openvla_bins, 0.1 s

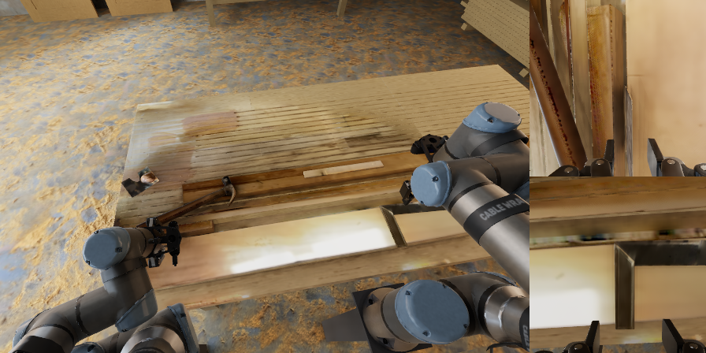R 439 69 716, 1 58 81, 99 -9 5, 56. L -314 199 761, -5 22 98, 14 97 -21, 32. Camera 803, -1 -56 -83

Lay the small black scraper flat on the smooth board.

128 128 128 128 128 128 162 128 128 129 128 128 128 94
